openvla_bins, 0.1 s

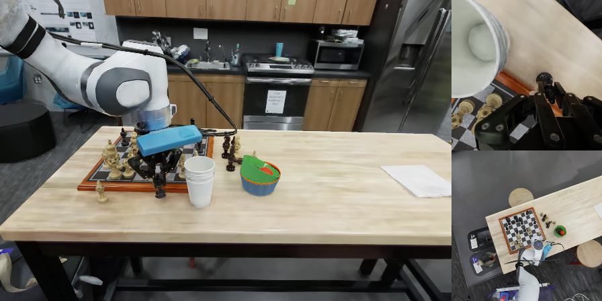R -177 85 660, -3 88 47, -82 25 -51, 21. Camera 467, 3 -87 -49

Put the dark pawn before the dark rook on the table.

128 130 129 128 128 128 1
